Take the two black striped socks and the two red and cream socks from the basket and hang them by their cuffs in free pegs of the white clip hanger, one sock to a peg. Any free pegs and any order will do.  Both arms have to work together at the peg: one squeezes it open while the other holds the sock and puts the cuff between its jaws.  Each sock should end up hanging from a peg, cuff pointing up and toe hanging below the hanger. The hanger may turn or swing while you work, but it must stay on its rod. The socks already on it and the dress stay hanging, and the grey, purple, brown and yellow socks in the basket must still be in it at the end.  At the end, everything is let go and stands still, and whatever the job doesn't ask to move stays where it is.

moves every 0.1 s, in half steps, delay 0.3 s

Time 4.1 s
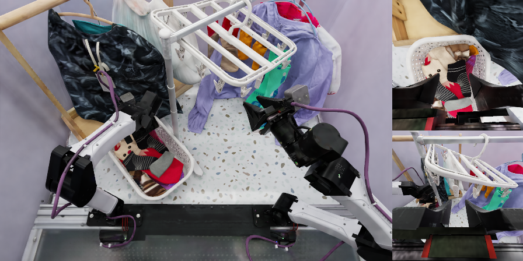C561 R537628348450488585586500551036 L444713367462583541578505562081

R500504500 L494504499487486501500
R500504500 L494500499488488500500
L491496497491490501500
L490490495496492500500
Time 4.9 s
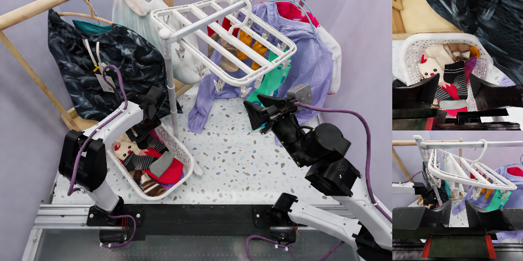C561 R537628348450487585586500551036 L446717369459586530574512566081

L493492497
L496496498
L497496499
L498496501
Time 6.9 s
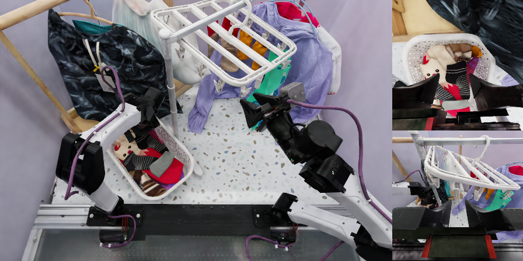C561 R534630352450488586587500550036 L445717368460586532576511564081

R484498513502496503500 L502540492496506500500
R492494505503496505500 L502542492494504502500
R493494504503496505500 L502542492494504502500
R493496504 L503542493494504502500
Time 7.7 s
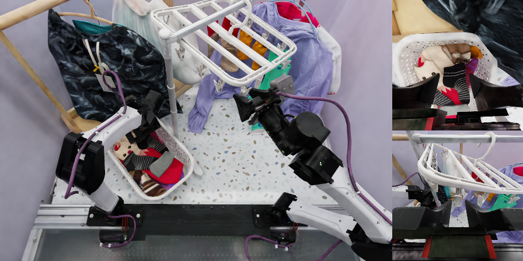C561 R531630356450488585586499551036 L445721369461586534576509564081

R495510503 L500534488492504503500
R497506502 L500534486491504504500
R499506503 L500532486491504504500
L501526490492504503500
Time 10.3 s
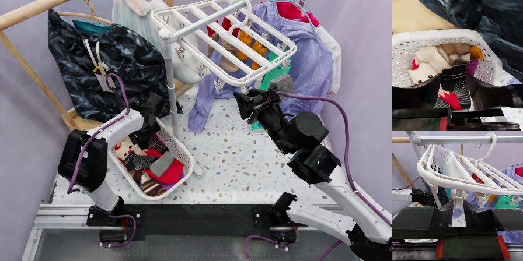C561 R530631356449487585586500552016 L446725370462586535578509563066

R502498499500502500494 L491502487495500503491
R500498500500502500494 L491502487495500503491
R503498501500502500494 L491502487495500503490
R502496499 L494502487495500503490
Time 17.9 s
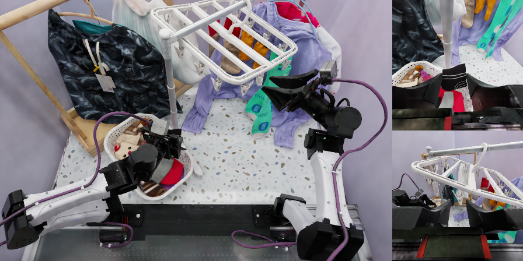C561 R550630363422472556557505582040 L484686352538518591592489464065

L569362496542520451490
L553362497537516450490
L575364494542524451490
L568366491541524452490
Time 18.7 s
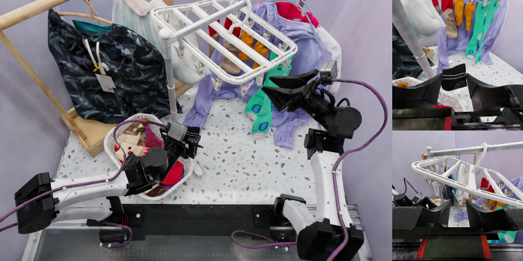C561 R550630363422472556557504582040 L500684354551502586586494449065

L543350489536518448490
L557358489538522452490
L553362490536520453490
L537354488533516452490
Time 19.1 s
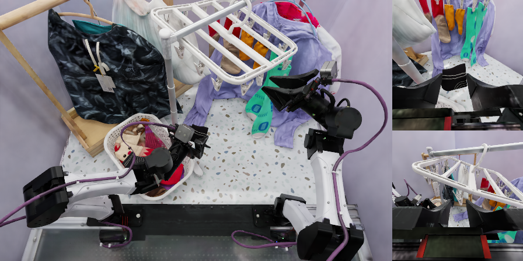C561 R550630363422472556557504582040 L505683354556497583583494444065

L520336487530512447490
L514336489528510448490
L511346488527510449490
L511348488525510450490
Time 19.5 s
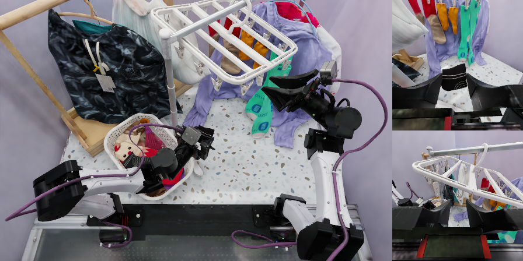C561 R550630363422472556557504582040 L509684354560495580580497440065

L508356490523508451490
L529372500528510458490
L551396512530514469490
L573426524532516479490
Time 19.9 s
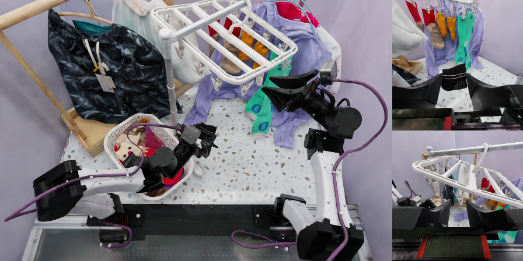C561 R550630363422472556557504582040 L511676353561486578578493438065

L556458521523512488490
L550462530524510489490
L547452536526508488490
L558444546527508487490
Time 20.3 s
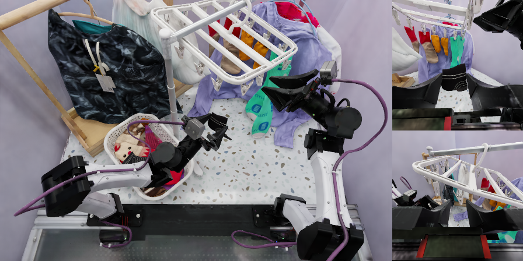C561 R550630363422472556557504582040 L523666355566472569571495430065

L547458539522506490490
L538466533521506491490
L528468529518506491490
L527468530517504489490
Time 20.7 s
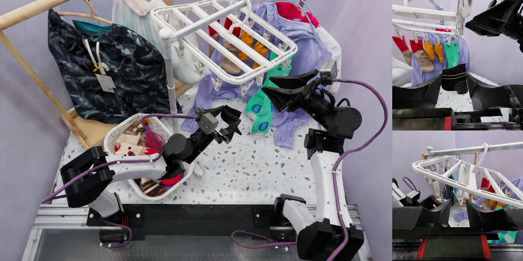C561 R550630363422472556557504582040 L532661360569465563567500426065

L521476529515502490490
L515480526513502491490
L511482524512500492490
L505482523511500491490
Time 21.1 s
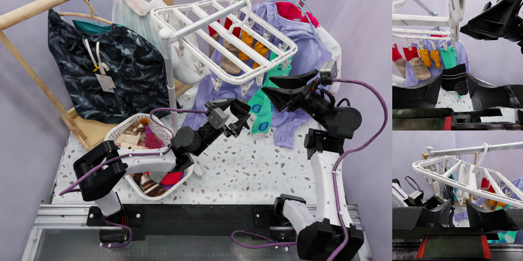C561 R550630363422472556557504582040 L538658363571462559565504424065

L505482523509498492490
L504486524509498492490
L504486524509498492490
L498492523507498493490
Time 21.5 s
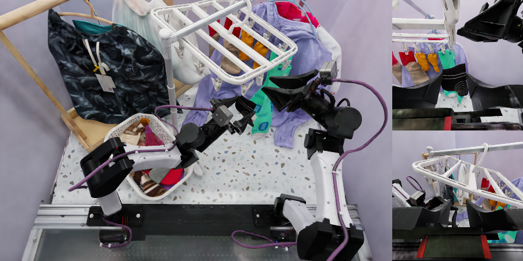C561 R550630363422472556557504582040 L541656364573459555563506422065

L494494520506496494490
L490494518505496492490
L489492516505496492490
L489494516505496492490
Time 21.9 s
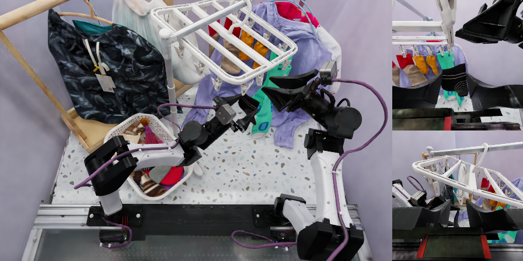C561 R550630363422472556557504582040 L543656365573458554562508422065

L488494518505494492490
L489494516503494493490
L492492510503496493490
L495492503
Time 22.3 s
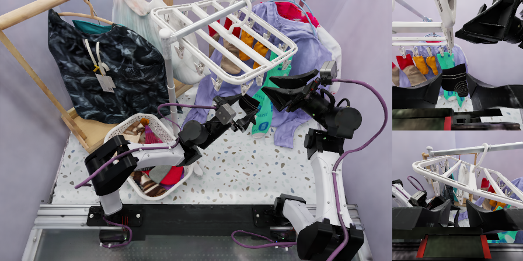C561 R550630363422472556557504582040 L542656366572457554563508423065

L496492500
hold
hold
L501504502
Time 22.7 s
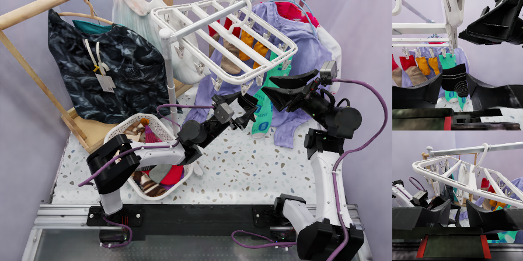C561 R550630363422472556557504582040 L542655367571454554563508423065

L501504502
L501504502
L501504502
L501504502
L501504502
L500504500
L500504500
R495496503494502509500 L505494497496496500490
R492494505488504518500 L508486495494490499490
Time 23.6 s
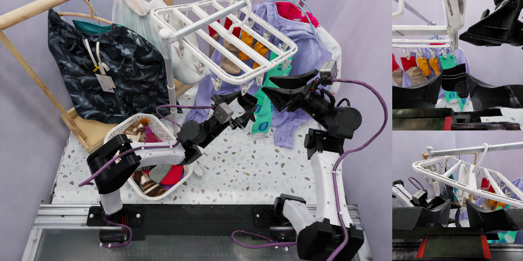C561 R550630363422472556557504582040 L541655367570454554564507423065

R490492507482508524500 L511476491492486498490
R490490511476510530500 L513472487492486498490
R497494514480512525500 L512482485494490502490
R503500515483510518500 L506492491497494502490
R500504522489508512500 L500500496
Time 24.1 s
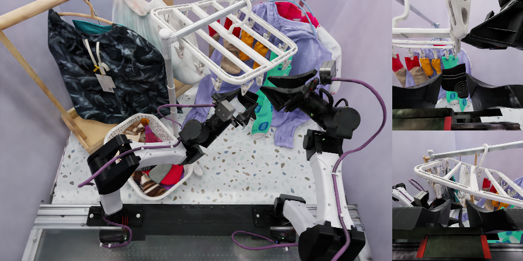C561 R548628362424469557557511582040 L542651367566454559568504427065

R494504523491506508500 L500498493
R486504523494504506500 L502498492
R491502520496504505500 L501496490
R494502520499506503500 L502496489
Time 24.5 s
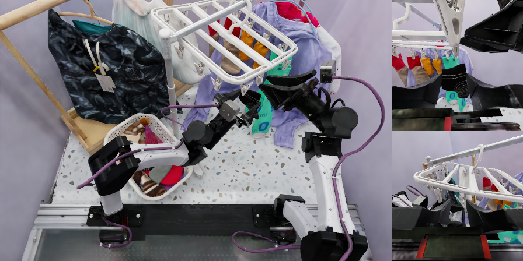C561 R547628363427468561558519579040 L543651367564455562571504429065

R495506525498506501500 L501494490
R490504525 L499492491
R490504525 L497492495
R494504520 L496492498
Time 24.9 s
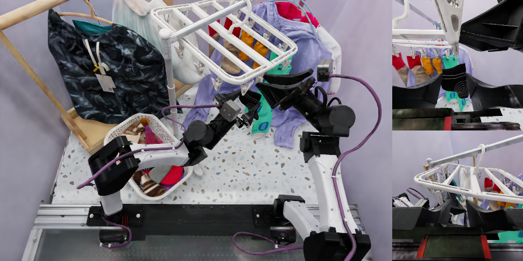C561 R545627364428467561557520579040 L543651367565456562571504429065

R498504516 L496492498
R500504512 L496492498
R501504513 L496496498
R501504509
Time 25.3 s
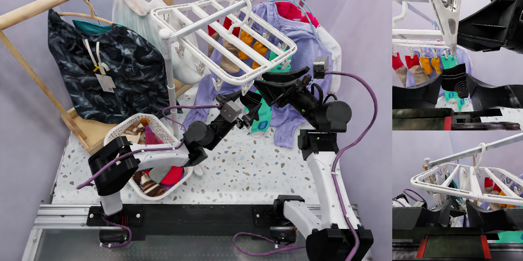C561 R544628366428468561557521579040 L543651366565456562570504429065

R500502507
R500502504 L500504500
R500502504 L500504500
L501506502
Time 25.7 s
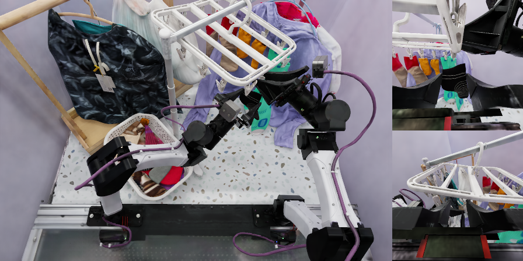C561 R544628367429468562559521578040 L543650366565455562570504429065

L501506502
L500504500
L500504500
L500504500
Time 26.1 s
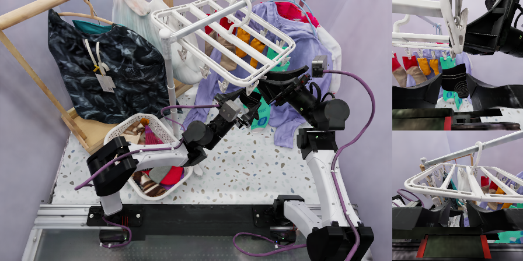C561 R544629368429468563559522578040 L543650366565455562570504429065

R499498498500500500460 L500504500
R499498498500500500460 L500504500
R499498498500500500472 L500504500
R500500496502498499493 L500504500
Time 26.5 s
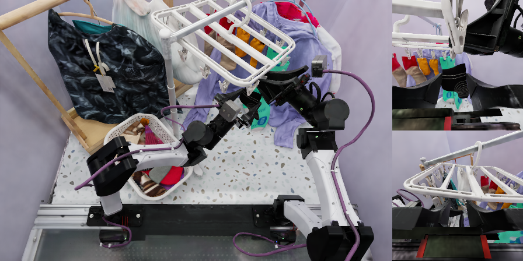C561 R544629368429468563559522578028 L543650366565455562570504429065

R498502497502498499494
R498502497502498499494
R498500497
R500500496
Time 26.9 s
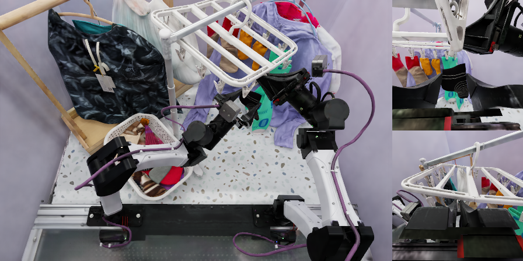C561 R544628368430468563560522577007 L543650366565456562570504429065

R500500496507506496494 L500494500
R498500497512512490494 L500488500
R499502498511512491494 L501488502
R503502501511518491494 L500482500
R507504503509524492494 L500476500
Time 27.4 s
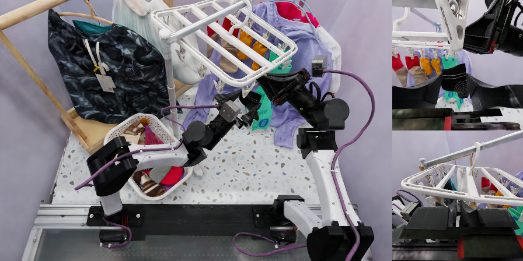C561 R544628368430468563561519577007 L543650366565456562570504429065

R507506503506522494494 L500476500
R509506503504518495494 L500474500
R512510507501512497494 L500472500
R511514510496510498494 L500474500
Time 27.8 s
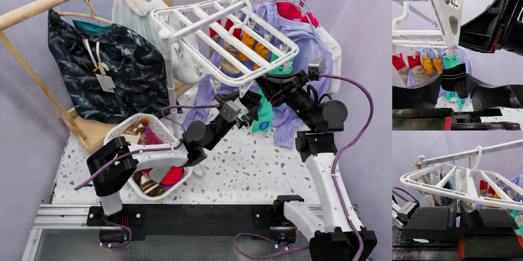C561 R543627367433466566567511574006 L543651366565457562570505429065

R508514509496508500494 L500472500
R508514509496506500494 L500472500
R507512507496506500494 L500472500
R504510507 L499480498
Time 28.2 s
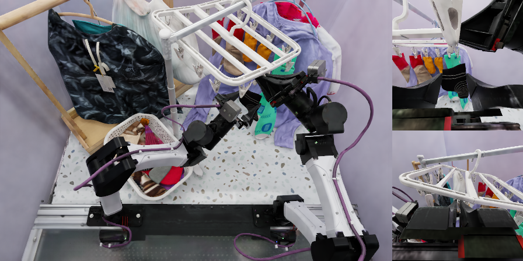C561 R543627367434467567569509572006 L543651366566457562570505429065

R504510507 L500490500
R503510505
R502508503 L503504501
R499506503 L503504501
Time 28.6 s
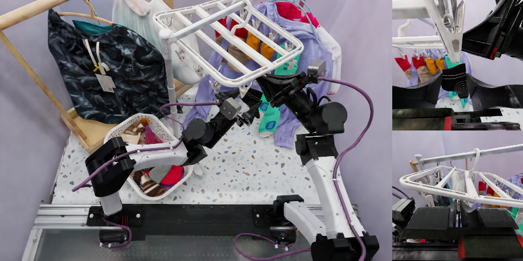C561 R544627367435467568570510571006 L543647366565455562570504429065

R498504501 L501504502
hold
hold
hold
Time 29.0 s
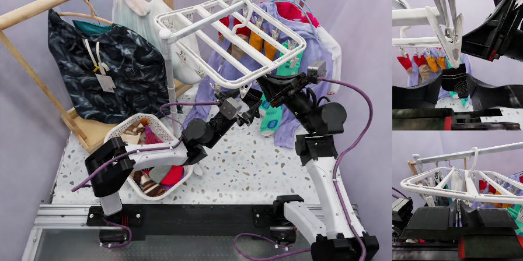C561 R544628368436467570571510570006 L543647366565455562570504429065

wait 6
R507506488500496500514 L500514500
R513508480500492500507 L500524500
R518508472500490500506 L500532500
R511494474503490501500 L500532500
R505484471506488501500 L503542501
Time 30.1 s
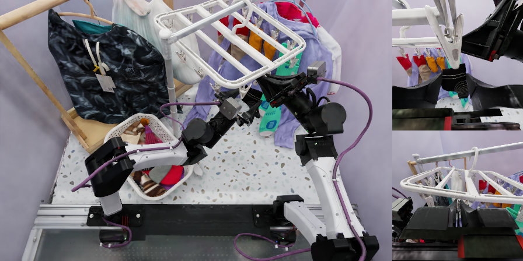C561 R545631368436469570571511570014 L543647366564455562570504429065

R502484470506488501500 L506550501
R505486471506488501500 L507556503
R507488470506488501500 L507558503496500505490
R504486469507488500500 L504556502496500505490
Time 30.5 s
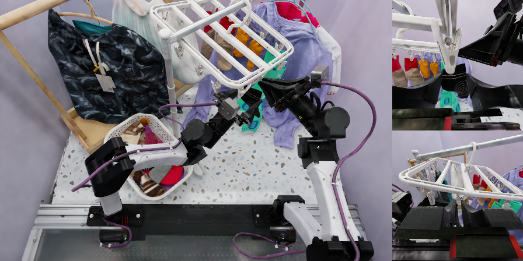C561 R547632365434470569569512571013 L542647366564453561571503429065

R502486470507488500500 L503552501
R500484474507490500500 L503546501
R497484481506492501500 L503540501
R497486485506494501500 L506538501
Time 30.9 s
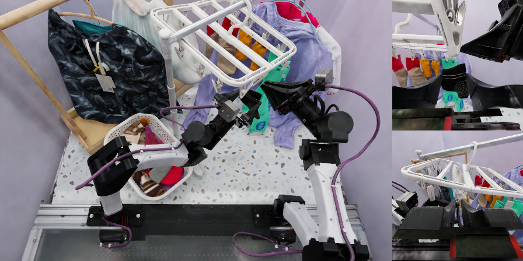C561 R549632363433469568568512573013 L542650366564454561571503429065

R497486488504494500500 L506538501
R498488489504494500500 L506536501
R498486489504496500500 L503524501
R499486491504496500500 L500506500
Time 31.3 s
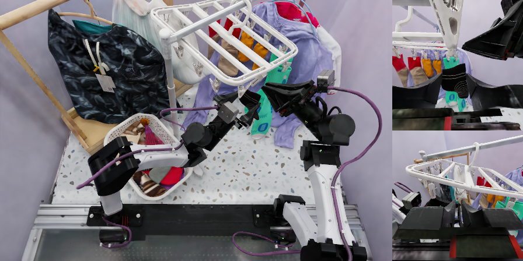C561 R549632362432469566566512574013 L543653366564455562570504429065

R499488491 L499494498
R500490496 L499492498
R500490496 L499494498
R499492498 L499496498
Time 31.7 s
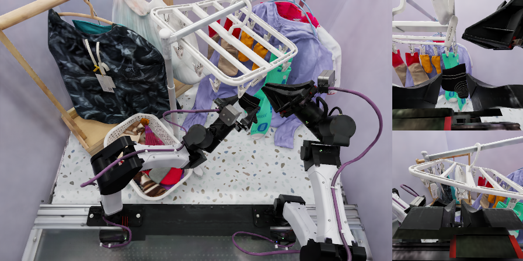C561 R549631361431468565565512575013 L543655366565456562570504429065

R499492498 L499496498
R500494500
R500492500
R502492499
R501492497
R500496500
hold
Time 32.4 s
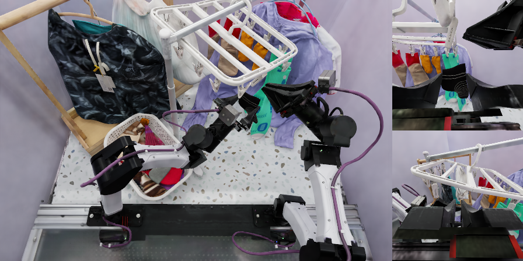C561 R549630361430468564564511576013 L543655366565456562570504429065

hold
hold
R502500499500502500528
R500502500500502500528
R501502502500502500521
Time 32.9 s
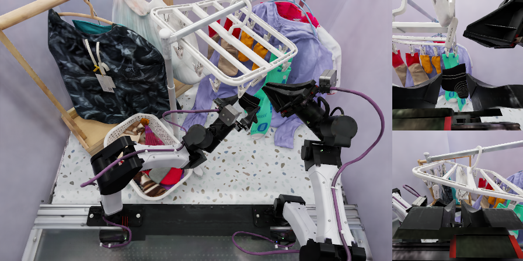C561 R549630360430467564564510576016 L543655366565456562570504429065

R502502503
R503504505
R502502503
R502502503
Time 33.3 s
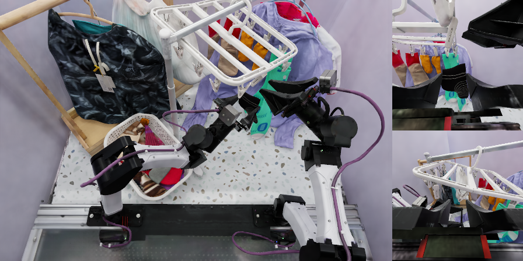C561 R549630360430467564564510576040 L543655366565456562570504429065

hold
hold
hold
hold
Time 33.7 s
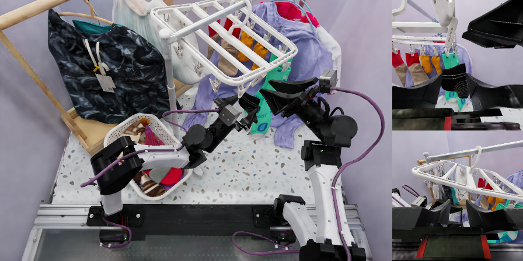C561 R549630361431467564565510575040 L543655366565456562570504429065

R498500504500500512500 L500490496500496500490
R495498510500502522500 L499484491500492500490
R494500509502500522500 L499484491500492500490
R492504510500500526500 L498480494503490501490
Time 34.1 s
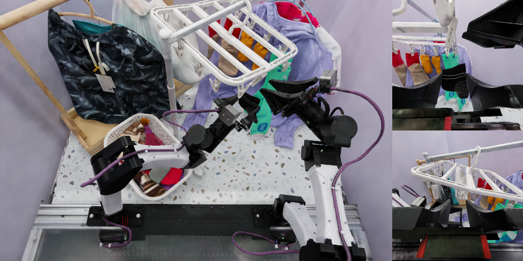C561 R549630361431467565566510575040 L543655366565456562571504429065

R496504512500502526500 L496478498503488501490
R495504515500502529500 L496476500503486501490
R495506518499502532500 L497476499503490501490
R497506521500502536500 L497476502503492501490
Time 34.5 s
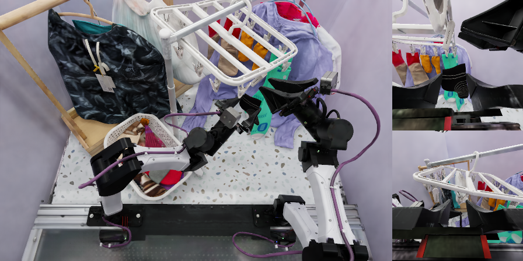C561 R548628361436459565565515574040 L543655364563456564572503431065

R498508518500502529500 L497478507503494501490
R500506512501502521500 L499480506
R503502505500500512500 L500480504
R500504500500498507500 L502482503
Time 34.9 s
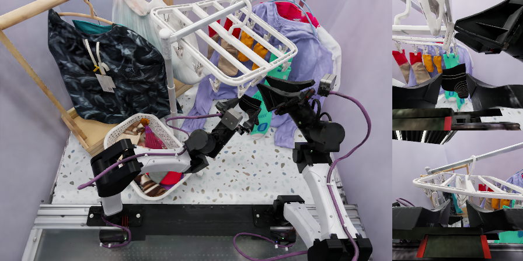C561 R547628364443451565564524573040 L543654363560456567575502434065

R497510499499496506500 L501484502
R497512499 L501490502
R496514500
R496512500
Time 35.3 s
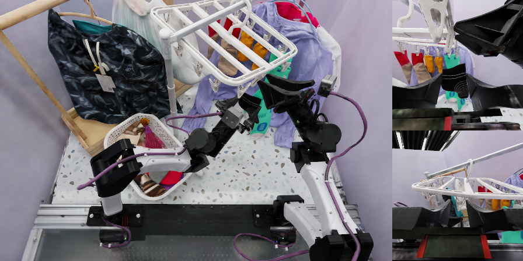C561 R548627364446448566564525573040 L543652364559456567576503435065

R496506500
hold
hold
hold
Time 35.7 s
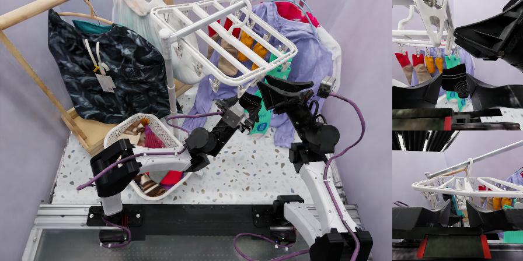C561 R547628364446447565562527573040 L543652364560456567576504435065

hold
R495502508
R492502513
R489502516
R490498518
R493490512
R497484509506504498500
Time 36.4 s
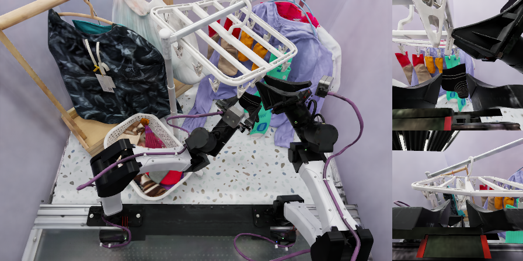C561 R545630366445449566561529574040 L543652364560456567576504435065

R495480508508504497500
R497478507509506499500
R498472501511504498500
R503468498513504499500
